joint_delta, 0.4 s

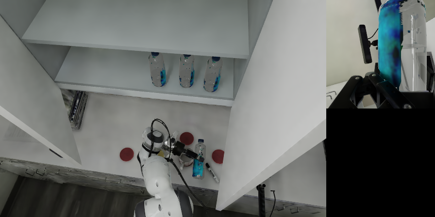R joints 16 33 -2 -97 -57 68 61, 516 -112 201, -41 -90 -15, 26 4 -96, 65. Camera 148 -2 1408, 49 8 -87, 4 -100 -7

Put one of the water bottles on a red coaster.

R482548459597513508673460
